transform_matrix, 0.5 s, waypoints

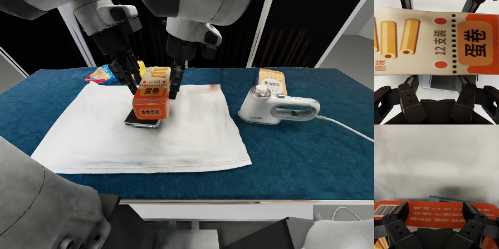R 371 108 84, -1 24 -97, -99 -15 -3, 81. L 359 220 92, -5 -31 -95, -98 -14 10, 57. Camera -23 12 331, 69 9 -72, 13 -99 0
right matrix: 0.149 -0.989 -0.007 0.371 -0.959 -0.146 0.243 0.108 -0.241 -0.029 -0.970 0.084; gripper: 0.081
left matrix: 0.169 -0.984 -0.055 0.359 -0.941 -0.145 -0.306 0.220 0.293 0.103 -0.951 0.092; gripper: 0.057

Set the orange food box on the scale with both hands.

right matrix: 0.122 -0.992 0.008 0.327 -0.958 -0.116 0.261 0.142 -0.259 -0.040 -0.965 0.076
left matrix: 0.142 -0.987 -0.070 0.317 -0.943 -0.114 -0.313 0.235 0.301 0.111 -0.947 0.083
